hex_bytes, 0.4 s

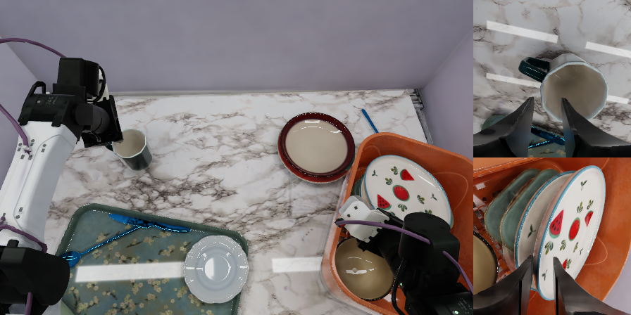R 311 619 166, 4 64 77, 48 -69 55, 21. L -298 630 374, -12 86 49, 97 -1 25, 31. Camera 772, 0 89 45, 100 0 0

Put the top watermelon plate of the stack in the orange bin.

8AA8286B484579E7C3C2B800800800800800800A85
